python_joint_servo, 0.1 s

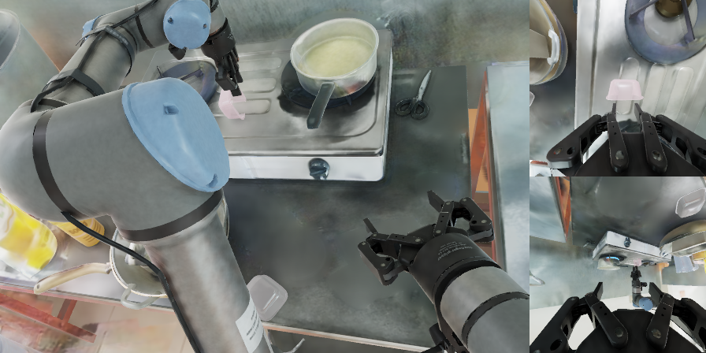R joints 10 -47 -152 -37 33 -130, 307 1 310, 78 46 -43, -51 86 0, 87. L joints -73 -117 -78 -75 90 -83, 686 379 190, 0 0 -100, 99 16 0, 37. Camera 11 -23 843, 51 34 -79, 20 -94 -27
right.servo_j([0.177, -0.817, -2.648, -0.641, 0.568, -2.274])
right.gripper.move(0.087)
left.servo_j([-1.267, -2.049, -1.354, -1.307, 1.574, -1.445])
left.gripper.move(0.037)

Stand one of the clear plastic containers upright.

right.gripper.move(0.088)
left.servo_j([-1.260, -2.055, -1.361, -1.298, 1.574, -1.439])
